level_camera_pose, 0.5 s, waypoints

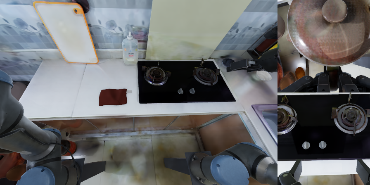R 446 333 327, -1 88 48, 100 0 2, 87. L -701 613 2, 8 94 33, 97 -1 -23, 13. Camera 697, 3 85 52, 100 -4 0
R612583332499588548600500502087 L325653251508594533597499477013

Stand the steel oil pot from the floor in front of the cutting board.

L334620274508594534597500477000
